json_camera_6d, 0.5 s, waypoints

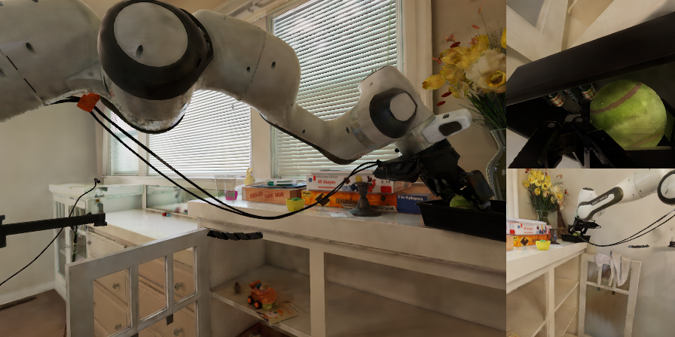R 449 88 526, 59 81 -1, 2 0 100, 64. Camera 143, -3 -100 -1
{"arm": {"position": [0.449, 0.088, 0.526], "rotation": [-0.808, 0.589, 0.019, 0.021, -0.004, 1.000], "gripper": 0.064}}

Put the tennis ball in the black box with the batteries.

{"arm": {"position": [0.451, 0.086, 0.529], "rotation": [-0.796, 0.605, 0.025, 0.022, -0.011, 1.000], "gripper": 0.025}}
